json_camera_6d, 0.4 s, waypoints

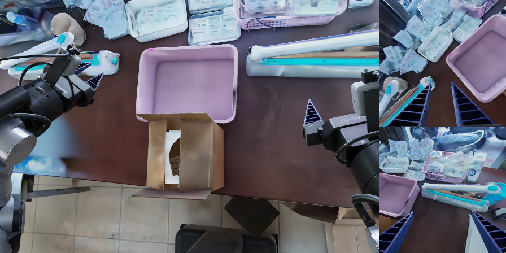R 271 -54 519, 0 -67 74, 95 -23 -22, 103. L -235 -141 723, 42 -56 71, 78 62 3, 37. Camera 900, -25 -15 -96
{"right": {"position": [0.271, -0.054, 0.519], "rotation": [-0.317, -0.700, -0.640, 0.948, -0.233, -0.215], "gripper": 0.103}, "left": {"position": [-0.235, -0.141, 0.723], "rotation": [0.464, -0.540, -0.702, 0.780, 0.625, 0.035], "gripper": 0.037}}

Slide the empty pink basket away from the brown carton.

{"right": {"position": [0.271, -0.054, 0.519], "rotation": [-0.317, -0.700, -0.640, 0.948, -0.233, -0.215], "gripper": 0.103}, "left": {"position": [-0.152, -0.179, 0.788], "rotation": [0.810, -0.295, -0.507, 0.456, 0.860, 0.228], "gripper": 0.036}}
